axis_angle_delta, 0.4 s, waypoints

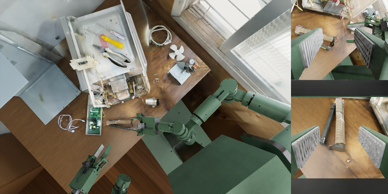R 341 179 136, 36 54 -76, 84 -55 0, 59. L 328 348 268, 32 -68 -66, -40 -73 56, 48. Camera 385 54 1083, 4 -3 -100, -58 -82 0

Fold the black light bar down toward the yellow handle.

right position: -0.2 -0.8 1.6; rotation: 0.82 -0.41 -0.41 1.2; gripper: 6.0
left position: 0.0 0.0 0.0; gripper: 5.0
